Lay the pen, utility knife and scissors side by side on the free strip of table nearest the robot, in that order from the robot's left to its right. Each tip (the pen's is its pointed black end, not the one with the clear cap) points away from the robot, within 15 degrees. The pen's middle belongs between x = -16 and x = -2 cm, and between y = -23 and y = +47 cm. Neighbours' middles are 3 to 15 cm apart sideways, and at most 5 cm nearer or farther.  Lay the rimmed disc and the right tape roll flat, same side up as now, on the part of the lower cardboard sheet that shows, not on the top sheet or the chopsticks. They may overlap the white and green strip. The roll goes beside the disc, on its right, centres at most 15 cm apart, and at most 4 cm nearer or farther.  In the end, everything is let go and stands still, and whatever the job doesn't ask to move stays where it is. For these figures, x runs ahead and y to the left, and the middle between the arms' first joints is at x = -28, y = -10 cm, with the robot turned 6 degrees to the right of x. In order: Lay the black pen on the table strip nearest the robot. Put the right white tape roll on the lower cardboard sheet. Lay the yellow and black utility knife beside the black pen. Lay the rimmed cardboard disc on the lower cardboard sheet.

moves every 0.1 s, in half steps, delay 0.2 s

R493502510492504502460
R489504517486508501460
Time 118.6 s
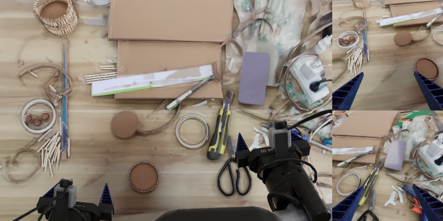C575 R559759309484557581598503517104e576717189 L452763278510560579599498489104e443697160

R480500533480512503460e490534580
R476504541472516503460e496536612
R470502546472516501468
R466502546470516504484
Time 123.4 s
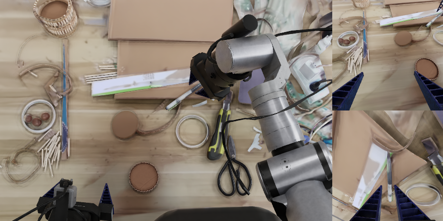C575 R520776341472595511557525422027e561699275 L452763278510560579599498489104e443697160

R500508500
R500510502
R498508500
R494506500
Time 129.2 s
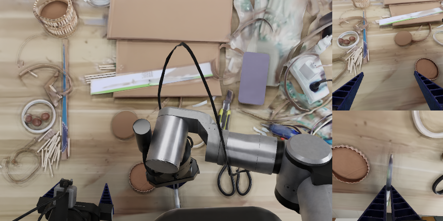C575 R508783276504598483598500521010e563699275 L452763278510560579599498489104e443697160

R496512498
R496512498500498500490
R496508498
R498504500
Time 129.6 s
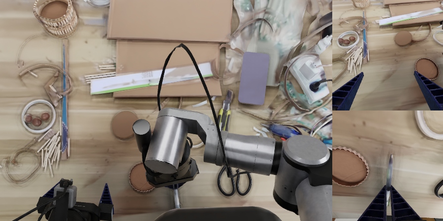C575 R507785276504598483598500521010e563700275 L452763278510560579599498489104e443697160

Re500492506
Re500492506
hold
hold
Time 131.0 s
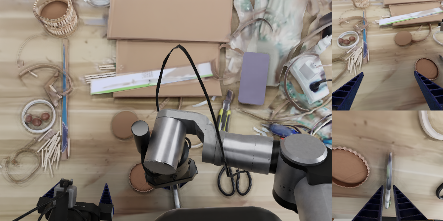C575 R507786276504598483598500522022e562699275 L452763278510560579599498489104e443697160

R502476508506496502500
R505454516510494505500
R508460534520488509500
R514474547527482513500
R519488555529480516500
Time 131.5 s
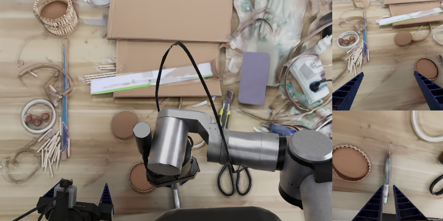C575 R508781279502599489597501526022e566697277 L452763278510560579599498489104e443697160

R521496563529480516500
R523502563527480513540
R523502561527480513540
R523500559527482513540
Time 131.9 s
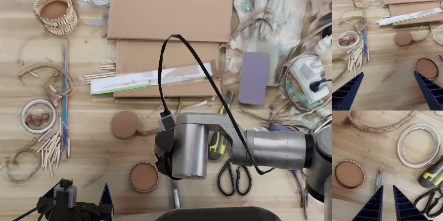C575 R512778292491599510592504540029e578693277 L452763278510560579599498489104e443697160

R521500553525484511540
R516502535518490507535e535506482
R513504527514490507519e529508481
R509502528514490509506
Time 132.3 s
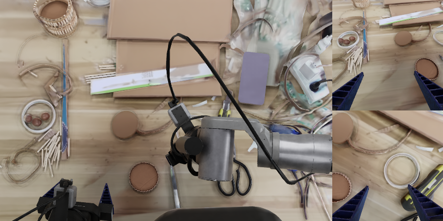C575 R515778304481595526586503551083e587691276 L452763278510560579599498489104e443697160

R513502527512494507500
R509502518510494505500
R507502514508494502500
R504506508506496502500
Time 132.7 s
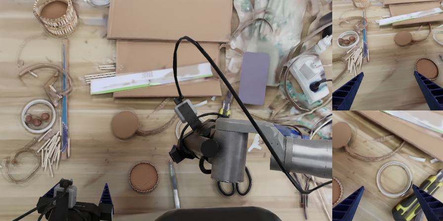C575 R518778310474590535582502557102e593692272 L452763278510560579599498489104e443697160

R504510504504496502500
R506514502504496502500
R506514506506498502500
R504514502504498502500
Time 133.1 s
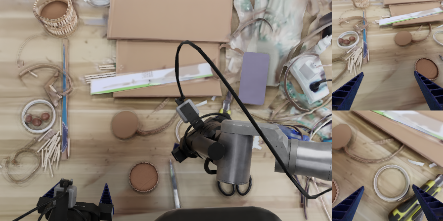C575 R518779312471588537580501560102e595692271 L452763278510560579599498489104e443697160

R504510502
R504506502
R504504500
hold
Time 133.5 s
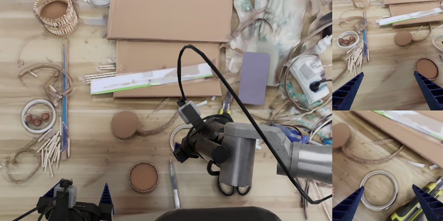C575 R518781313469587539579501561102e596693270 L452763278510560579599498489104e443697160

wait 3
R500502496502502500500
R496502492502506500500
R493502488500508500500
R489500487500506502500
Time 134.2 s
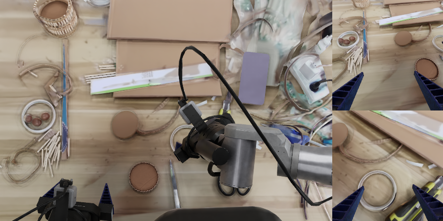C575 R519782313470586540580500560102e596694269 L452763278510560579599498489104e443697160

R489500487500508502500
R489500487498508500500
R488498491
R492498494500504502500
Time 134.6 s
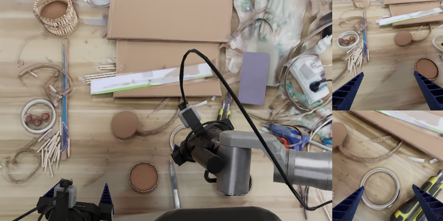C575 R518782310472586542583500555102e595696268 L452763278510560579599498489104e443697160

R493500490500508502500
R489502485500508500500
R490500491
R490500491500504502500
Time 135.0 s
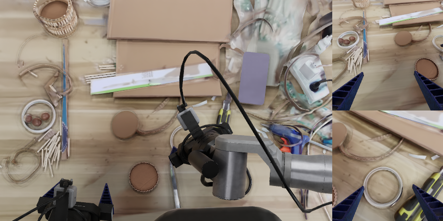C575 R517782309474587543586500551102e594698267 L452763278510560579599498489104e443697160

R492502492500508502500
R491504489500508502500
R492506494
R494508496
